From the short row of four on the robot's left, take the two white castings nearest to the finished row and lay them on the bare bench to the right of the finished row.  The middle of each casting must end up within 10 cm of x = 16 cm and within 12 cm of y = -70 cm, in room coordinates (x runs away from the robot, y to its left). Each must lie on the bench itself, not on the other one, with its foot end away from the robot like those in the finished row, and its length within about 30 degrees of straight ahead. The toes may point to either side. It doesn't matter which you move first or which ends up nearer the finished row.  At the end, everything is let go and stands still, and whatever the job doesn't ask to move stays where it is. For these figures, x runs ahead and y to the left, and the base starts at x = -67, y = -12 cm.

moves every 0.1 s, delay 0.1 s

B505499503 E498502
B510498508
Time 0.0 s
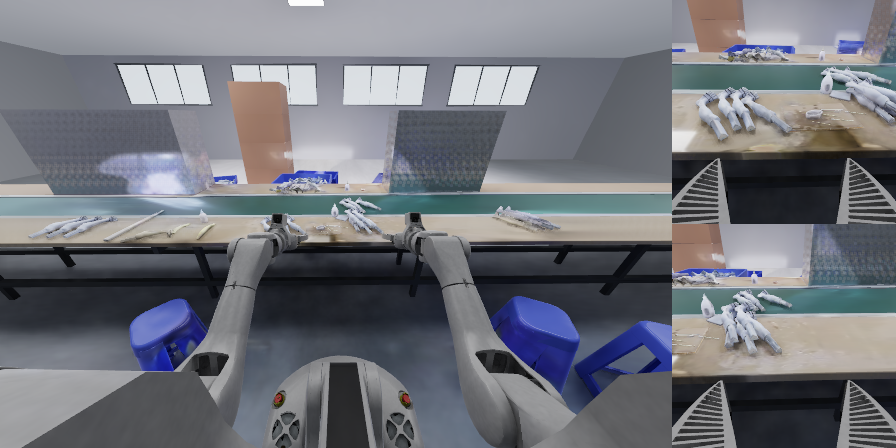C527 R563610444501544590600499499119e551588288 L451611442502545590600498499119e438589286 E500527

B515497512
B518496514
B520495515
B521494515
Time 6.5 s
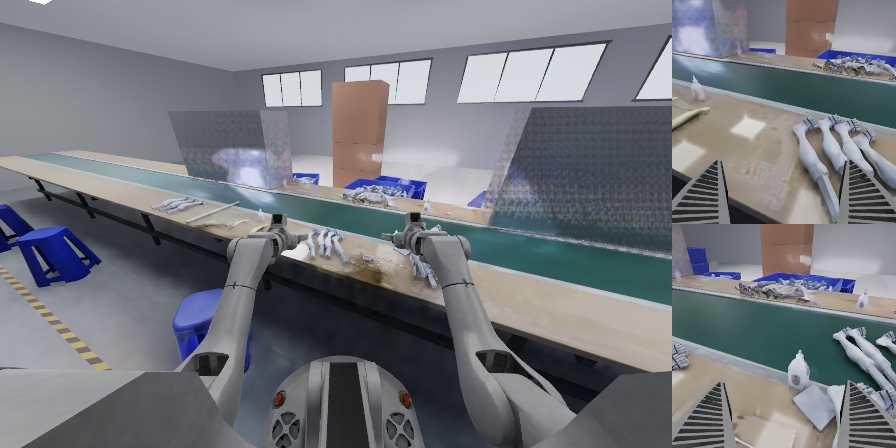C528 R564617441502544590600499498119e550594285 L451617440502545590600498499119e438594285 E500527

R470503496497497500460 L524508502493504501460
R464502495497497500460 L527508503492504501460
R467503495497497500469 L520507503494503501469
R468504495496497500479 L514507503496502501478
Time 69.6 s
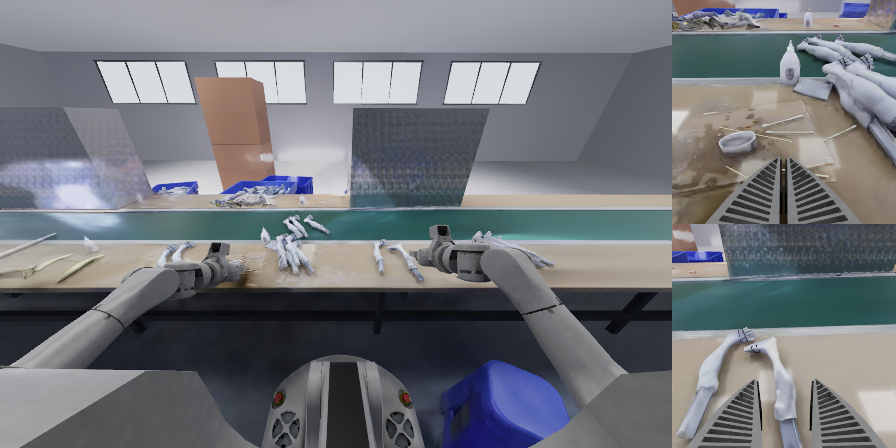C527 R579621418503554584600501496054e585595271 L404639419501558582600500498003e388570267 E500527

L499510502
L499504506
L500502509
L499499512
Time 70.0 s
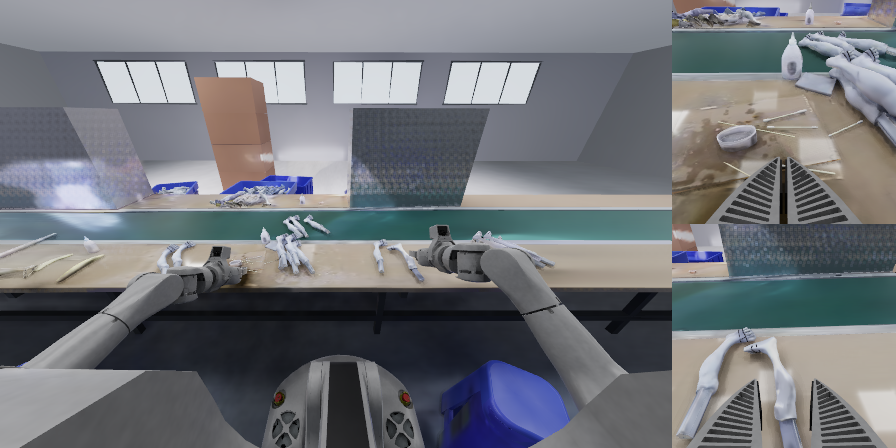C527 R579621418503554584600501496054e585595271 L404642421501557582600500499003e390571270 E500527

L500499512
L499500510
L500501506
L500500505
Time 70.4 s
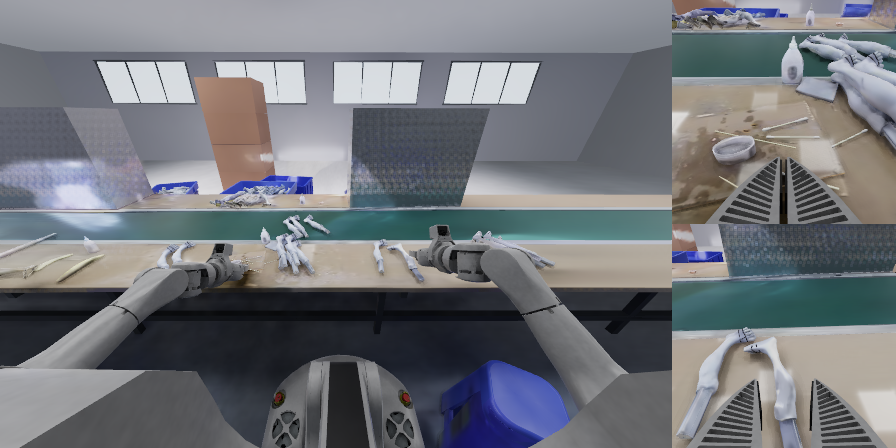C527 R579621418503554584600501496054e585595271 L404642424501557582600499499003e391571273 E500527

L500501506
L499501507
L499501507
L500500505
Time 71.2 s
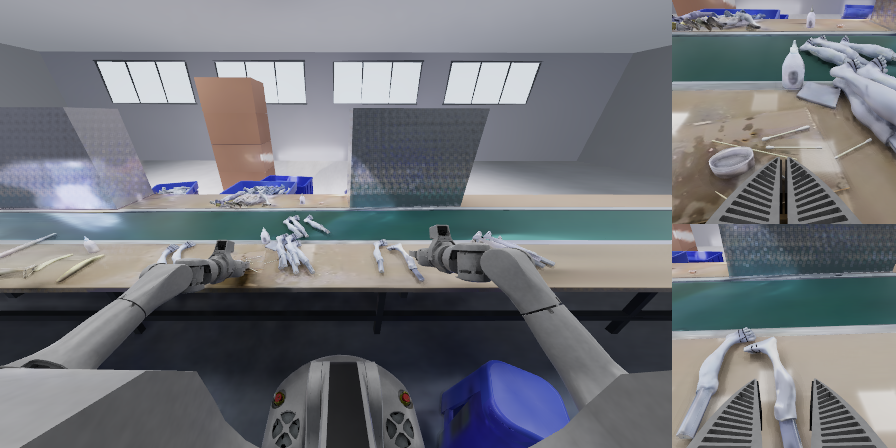C527 R579621418503554584600501496054e585595271 L404642428501557582600500499003e392571276 E500527

L500502499
L500502500
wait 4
L500497497
L500493495
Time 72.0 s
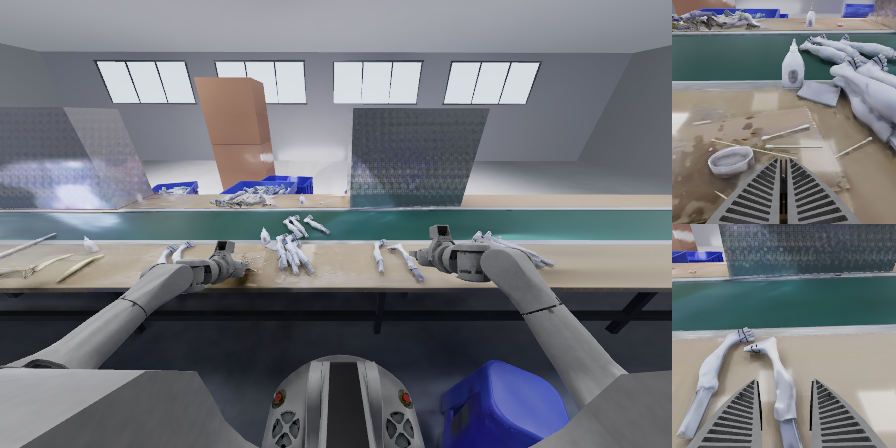C527 R579621418503554584600501496054e585595271 L404642428501557582600500498003e391570275 E500527

L499483489500500500540
L499475483499500500540
L499470478499500500540
L500468475499500501530
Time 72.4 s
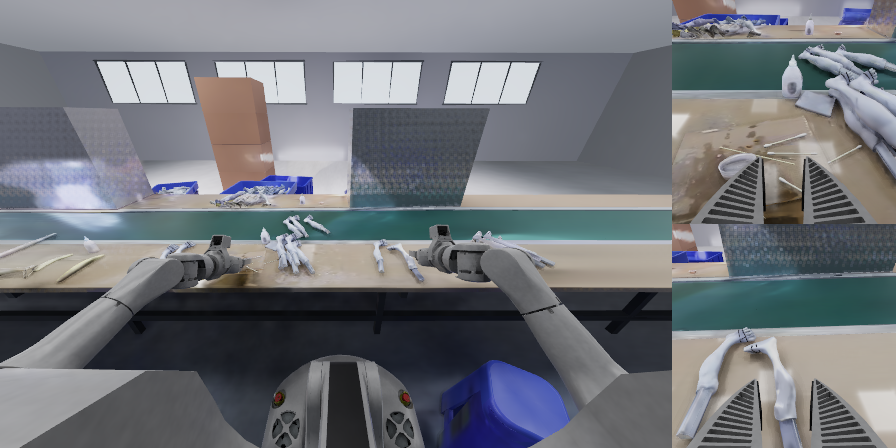C527 R579621418503554584600501496054e585595271 L403631423501556583600499499051e389569271 E500527

L501484483499500501518
L502500492499501501506
L500503497
hold
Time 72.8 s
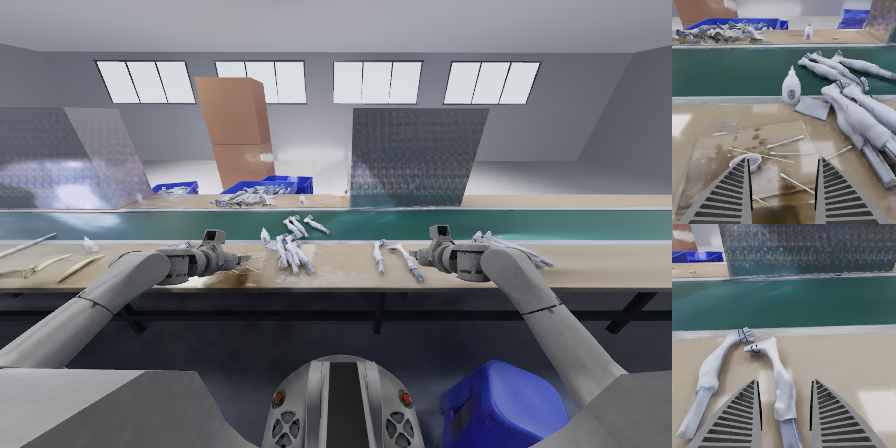C527 R579621418503554584600501496054e585595271 L403627419501557582600500499068e386567267 E500527

hold
hold
hold
hold
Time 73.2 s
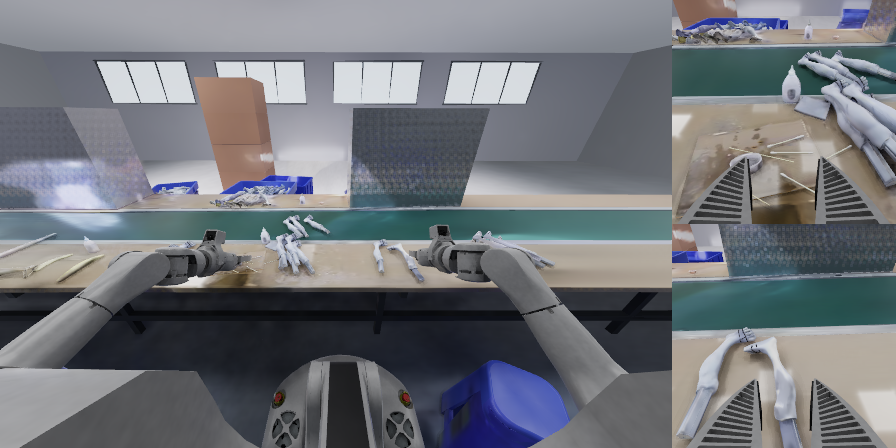C527 R579621418503554584600501496054e585595271 L403627419501557582600500499068e386567267 E500527

hold
hold
hold
hold
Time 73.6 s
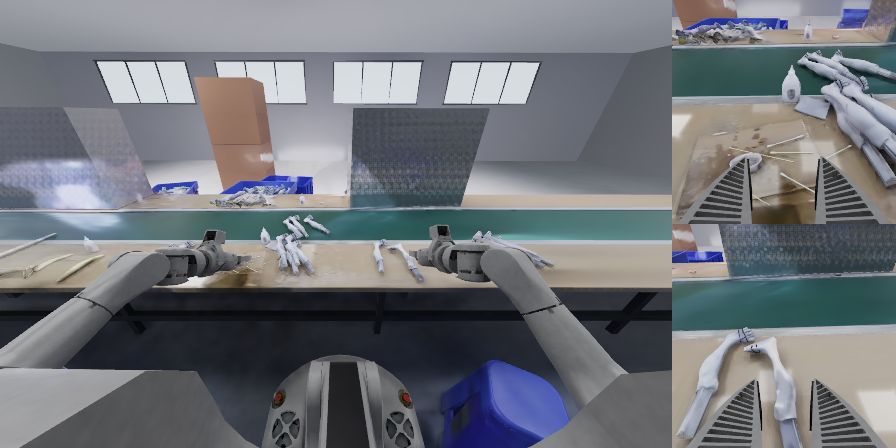C527 R579621418503554584600501496054e585595271 L403627419501557582600500499068e386567267 E500527

hold
hold
hold
hold
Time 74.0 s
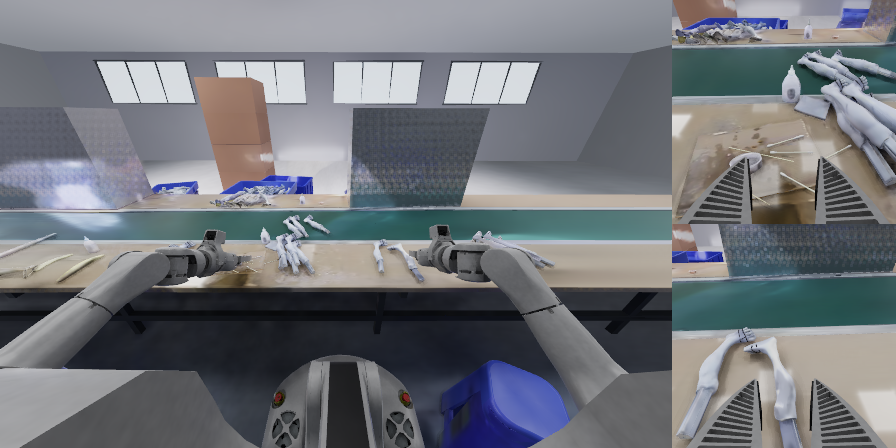C527 R579621418503554584600501496054e585595271 L403627419501557582600500499068e386567267 E500527

done
